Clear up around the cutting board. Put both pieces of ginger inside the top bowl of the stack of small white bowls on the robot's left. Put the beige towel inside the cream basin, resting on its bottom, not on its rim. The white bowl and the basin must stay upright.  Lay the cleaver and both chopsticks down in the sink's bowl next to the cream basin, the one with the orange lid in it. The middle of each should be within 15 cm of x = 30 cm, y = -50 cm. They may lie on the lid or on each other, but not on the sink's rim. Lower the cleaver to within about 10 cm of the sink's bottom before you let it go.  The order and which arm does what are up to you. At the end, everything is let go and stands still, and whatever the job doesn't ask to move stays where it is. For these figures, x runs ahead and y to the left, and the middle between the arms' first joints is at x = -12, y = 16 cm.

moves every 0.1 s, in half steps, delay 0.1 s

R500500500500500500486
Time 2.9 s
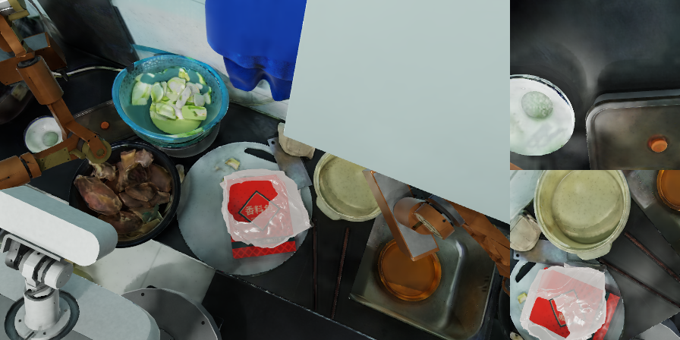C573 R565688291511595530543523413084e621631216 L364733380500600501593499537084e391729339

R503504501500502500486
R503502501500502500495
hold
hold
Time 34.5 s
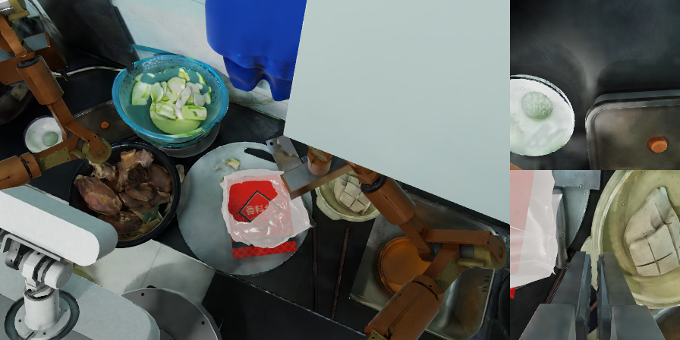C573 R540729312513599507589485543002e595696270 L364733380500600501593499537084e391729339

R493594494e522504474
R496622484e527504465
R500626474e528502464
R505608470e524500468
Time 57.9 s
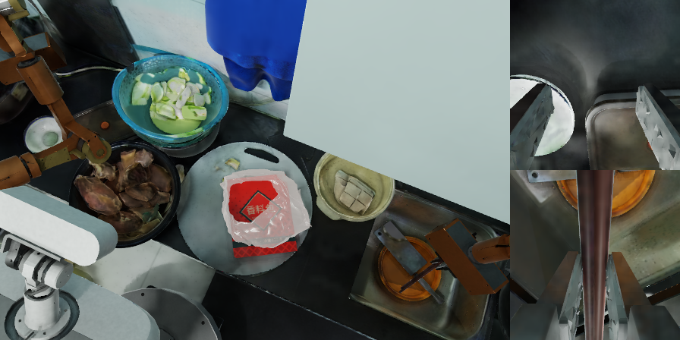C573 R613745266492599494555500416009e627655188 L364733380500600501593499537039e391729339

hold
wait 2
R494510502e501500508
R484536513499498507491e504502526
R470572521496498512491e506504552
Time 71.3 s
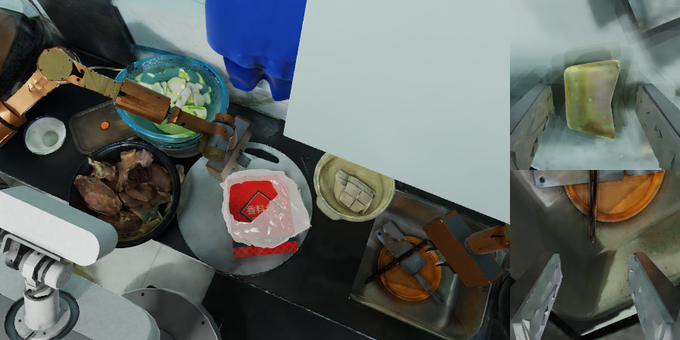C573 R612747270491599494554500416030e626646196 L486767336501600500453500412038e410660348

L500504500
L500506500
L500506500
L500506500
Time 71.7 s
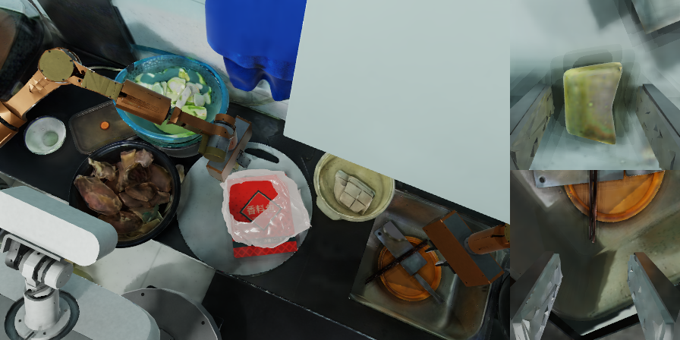C573 R612747270491599494554500416030e626646196 L486768336501600500453500412038e410660348

L500506500
L500500500
L500500500
L500500500
L498498501
L498498501
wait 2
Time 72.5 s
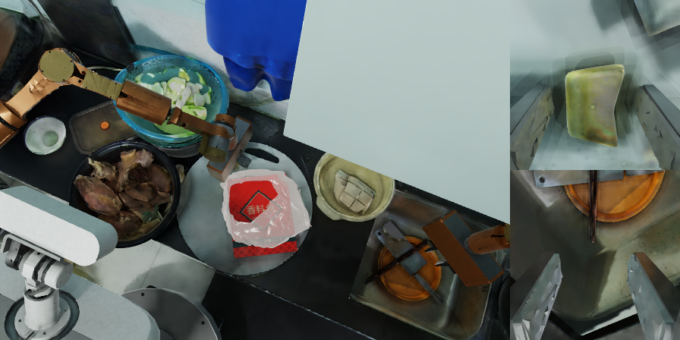C573 R612747270491599494554500416030e626646196 L486768336501600500453501412038e410660348

L500500500500500500495
L500500500500500500495
L500500500500500500490
L500500500500500500490
L500498500500500500490
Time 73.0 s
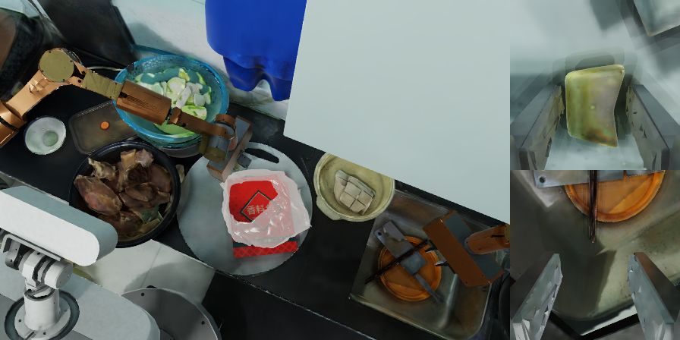C573 R612747270491599494554500416030e626646196 L486768336501600500453501412028e410660348

L500498500500500500490
L500500500500500500490
L500500500500500500495
L500500500500500500495
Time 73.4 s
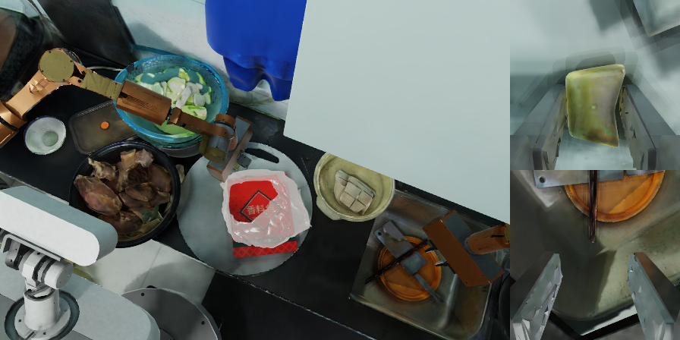C573 R612747270491599494554500416030e626646196 L486768336501600500453501412023e410660348

L499500498500500500495
L500500500500500500505
hold
hold
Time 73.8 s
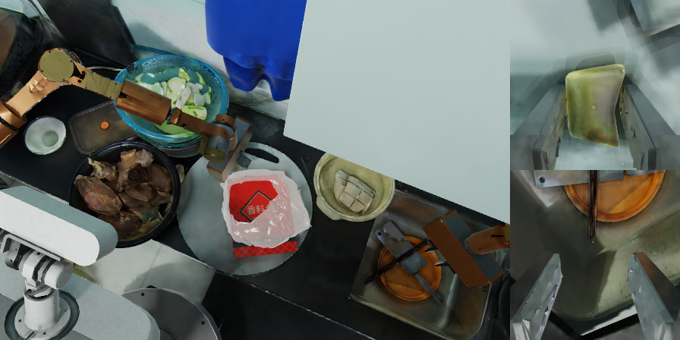C573 R612747270491599494554500416030e626646196 L486768336501600500453501412023e410660348

L500480500
L500460500
L500446500
L501440502
L503436501
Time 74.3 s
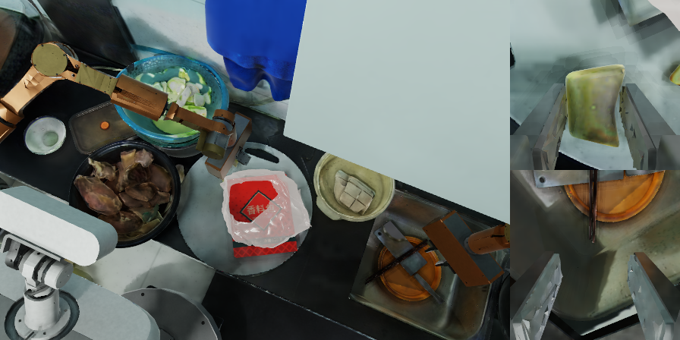C573 R612747270491599494554500416030e626646196 L486760337501600501453501412023e409655348

L503436501
L508426488500492500500
L513414475500484500500
L506402472500480500500
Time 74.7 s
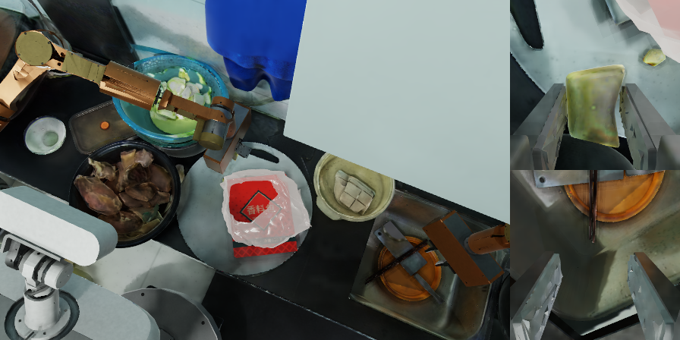C573 R612747270491599494554500416030e626646196 L486745335500600501457501409023e408646348

L496398469500478500500
L492396471500480500500
L492396471500480500500
L491396469502478499500
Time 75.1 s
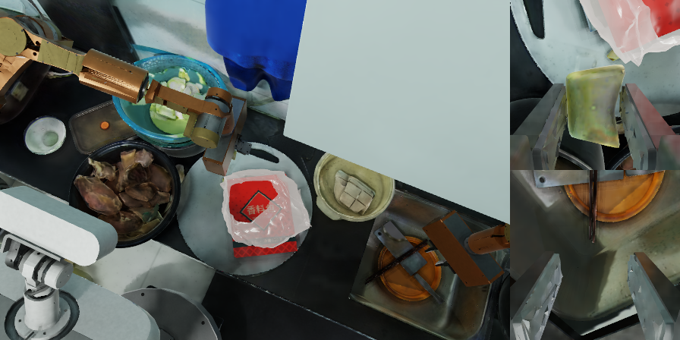C573 R612747270491599494554500416030e626646196 L486724329500600500472500404023e406632344

L491396469502480499500
L490398472500480500500
L491404473499480498500
L493422479501486497500
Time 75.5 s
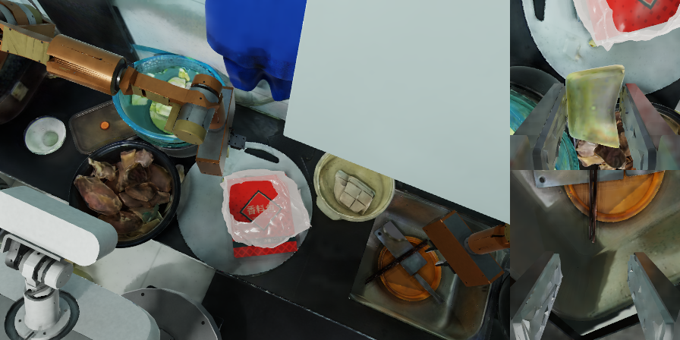C573 R612747270491599494554500416030e626646196 L483704322500600500488500401023e403620340

L495438483500488500500
L498466490500494500500
L500492496
L500500500
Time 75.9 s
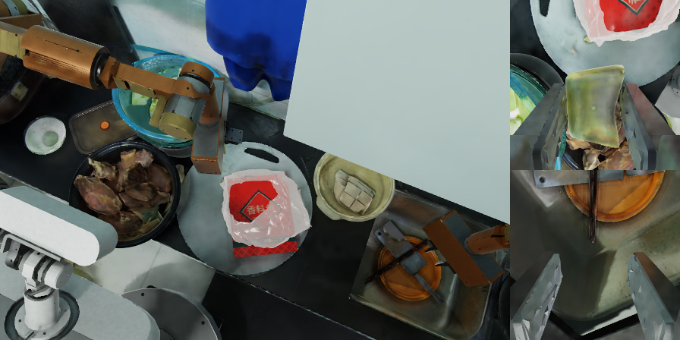C573 R612747270491599494554500416030e626646196 L483693319501600501495501400023e400613337

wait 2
L495500509e497500503
L480498534501496502500e481496517
L456498566503494503500e462492533
L431498596504492505500e439488551
L408498616503490507500e418488562
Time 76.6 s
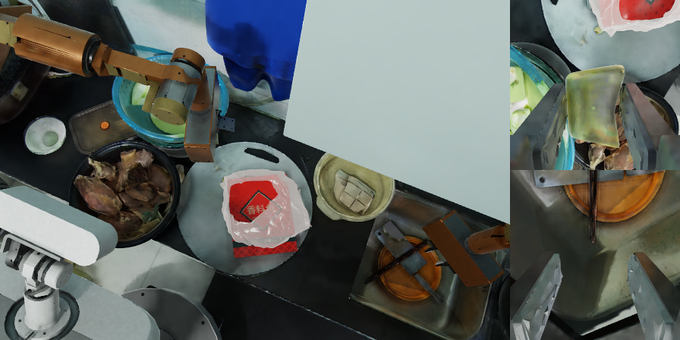C573 R612747270491599494554500416030e626646196 L476693328499600502498501400023e394612342

L381502630501488508500e397490571
L357510631501488508500e376494576
L336520627498486510500e360502575
L319530612494486511500e349512569
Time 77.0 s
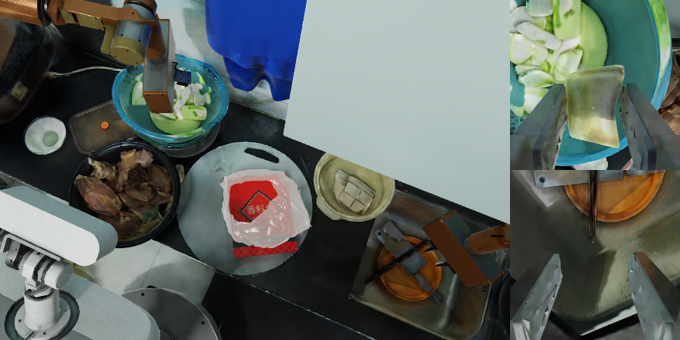C573 R612747270491599494554500416030e626646196 L454694351493600503504503400023e376610355

L306540591489486511500e337522561
L302548565487488510500e331534551
L303556537482490508500e330546538
L315564508479492507500e335554525
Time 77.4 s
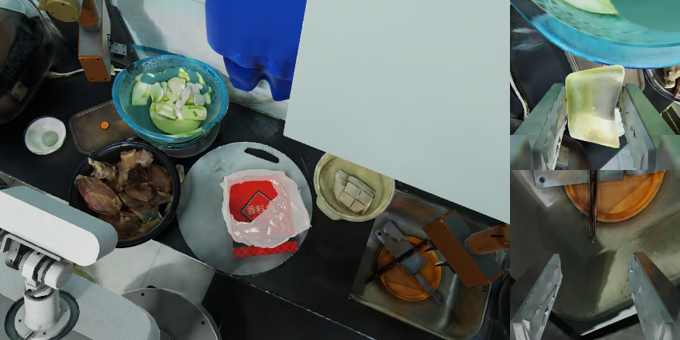C573 R612747270491599494554500416030e626646196 L414702371485599495514497401023e343615368

L328566483478494505500e343564513
L348566462477498501500e354570502
L370562448478498498500e367572493
L393554441479498496500e386570487
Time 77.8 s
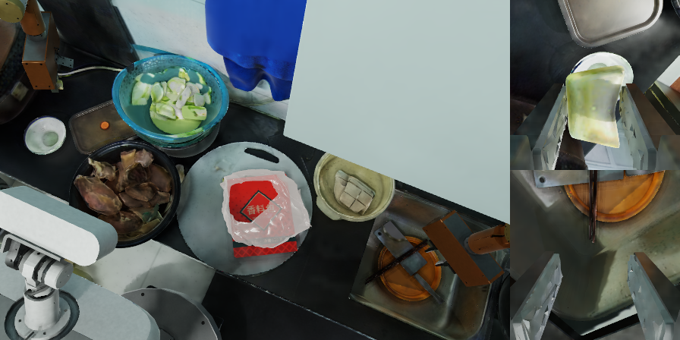C573 R612747270491599494554500416030e626646196 L378716369481596479517482403023e311627372

L416546439479500496500e404564483
L438536446483502496500e428554484
L458526457488502496500e448542485
L477514475492500497500e470524491
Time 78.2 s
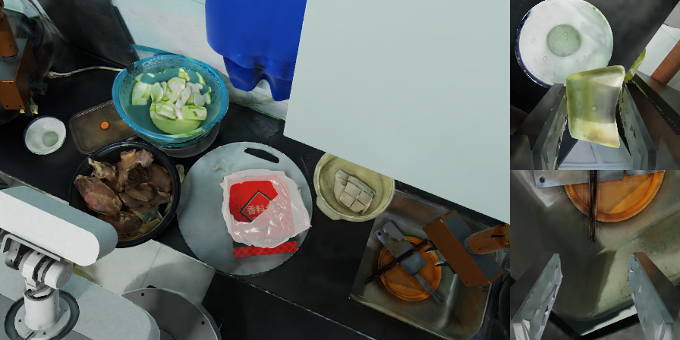C573 R612747270491599494554500416030e626646196 L358726356484592465516467407023e290641369

L492506492e487510495
hold
hold
hold
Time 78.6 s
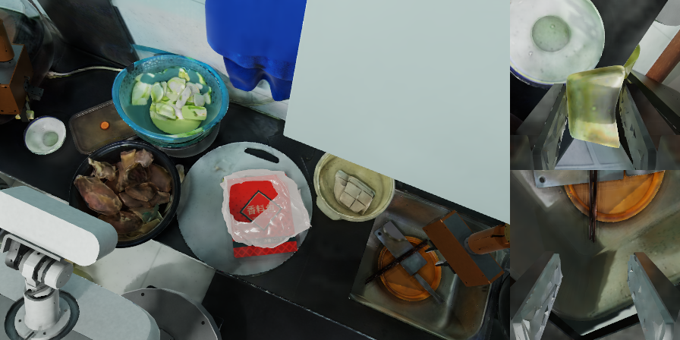C573 R612747270491599494554500416030e626646196 L356728354484591462516465408023e287644368

hold
L499514503e501508502
L498554505e503526507
L496598506e507546512
L488626503e508560514
L479630496e502564510
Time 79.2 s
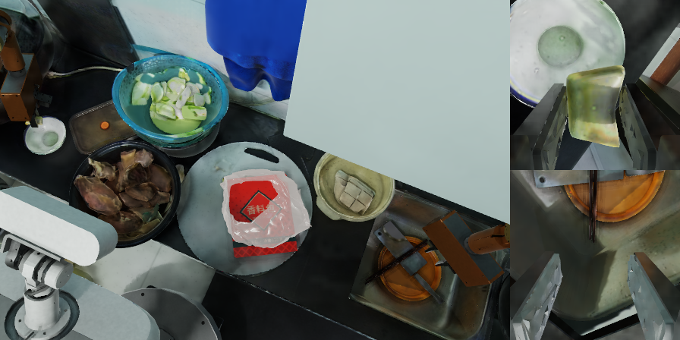C573 R612747270491599494554500416030e626646196 L355742355485592463515465408023e288650369

L476612488e500556504
L482574488e499536503
L491530495e500514500
L497506499
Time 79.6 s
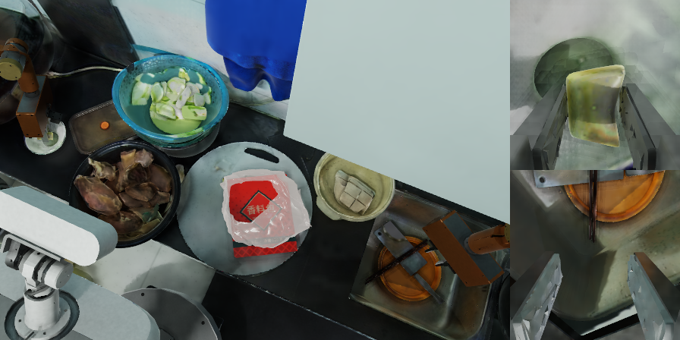C573 R612747270491599494554500416030e626646196 L352761353484591462515464408023e288659371

hold
hold
hold
L500498500500500500514
L500496500502500499512
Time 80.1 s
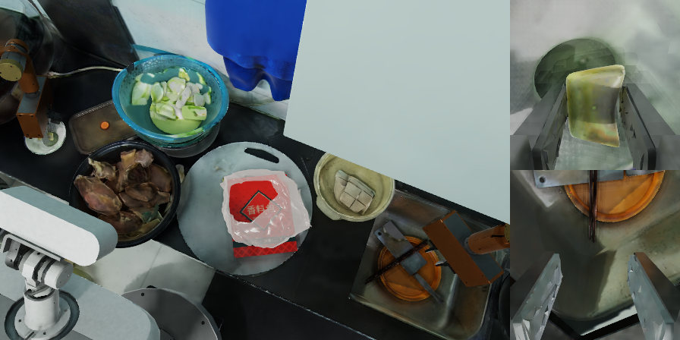C573 R612747270491599494554500416030e626646196 L352762353484591462515464408027e288660371

L501474502
L502454506
L506434504
L508420503
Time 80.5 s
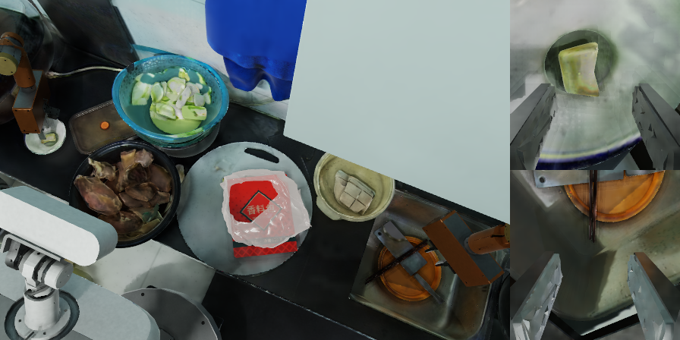C573 R612747270491599494554500416030e626646196 L352755354484592463515465407035e286658370

L509412501
L508408499e490492491
L508414499e493494494
L506422498
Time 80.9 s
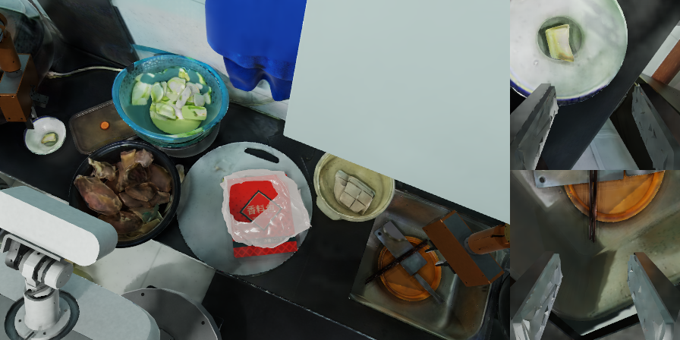C573 R612747270491599494554500416030e626646196 L354736354485592464515466407035e284655368

L506436500
L507448501
L503472501
L500492500
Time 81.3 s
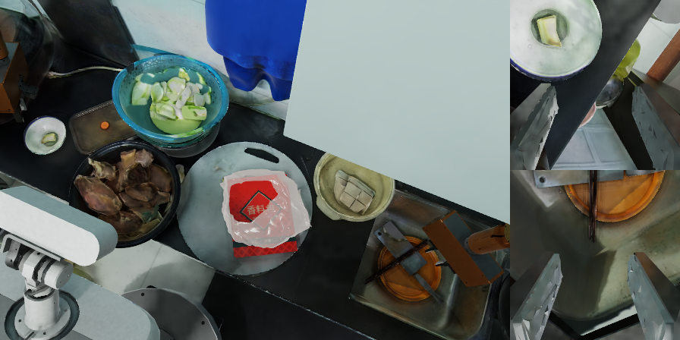C573 R612747270491599494554500416030e626646196 L354725353485592463515465407035e283652367

hold
hold
L504498505e508496503
L520490518503500503500e524486512
L540480533510500502500e548472521
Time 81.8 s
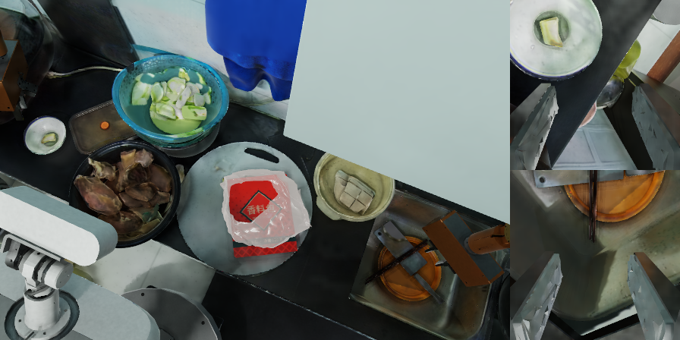C573 R612747270491599494554500416030e626646196 L355724354485592463515465407035e283651367

L562472546514502503500e567460526
L585464553519502503500e590452530
L609456554522504502500e612446529
L633450549523504499500e630444526
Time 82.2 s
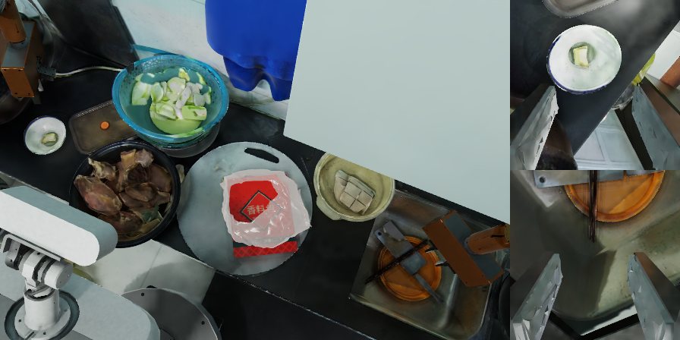C573 R612747270491599494554500416030e626646196 L370717364482595474515477404035e301642373

L654444536523506497500e646444517
L672444517520508496500e661448507
L688444493519508494500e671454494
L694448467518508492500e675462479
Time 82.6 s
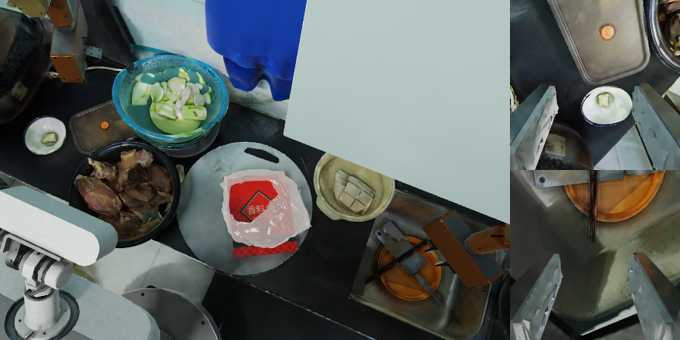C573 R612747270491599494554500416030e626646196 L404705371484598490511492401035e331631375

L696454440515510489500e674470465
L691462416511512489500e670480451
L680470397507512491500e664490441
L663480382505512491500e651498431
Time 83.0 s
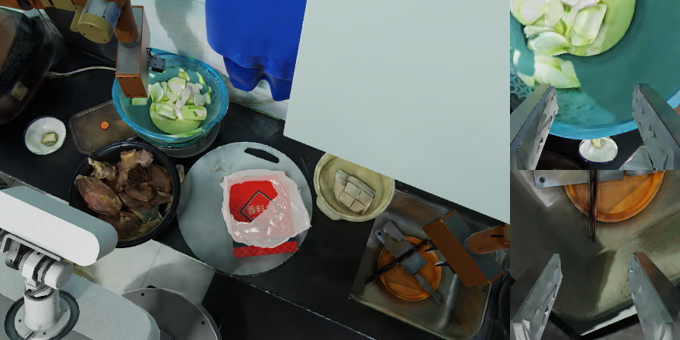C573 R612747270491599494554500416030e626646196 L444695357492600501505501400035e367626368

L642488374501512491500e632504428
L621494374499510492500e615508428
L599498385498508494500e595512432
L576500401497508497500e575512441
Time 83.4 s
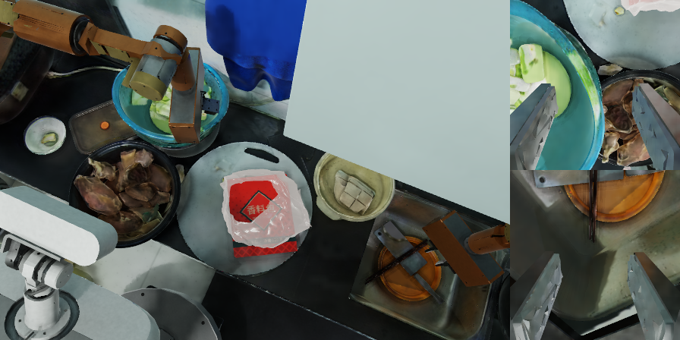C573 R612747270491599494554500416030e626646196 L473693332498600502498502400035e393626354

L551502425497504497500e552510454
L526502454e529506475
L510500483e511502489
hold
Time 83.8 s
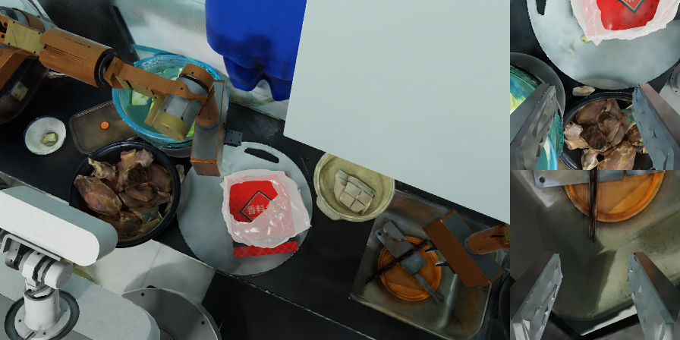C573 R612747270491599494554500416030e626646196 L482693318500600500495500400035e403628345

hold
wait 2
L502516506500506500500e498506505
L508558518500518496500e494524518
L511610532501530493500e489546535
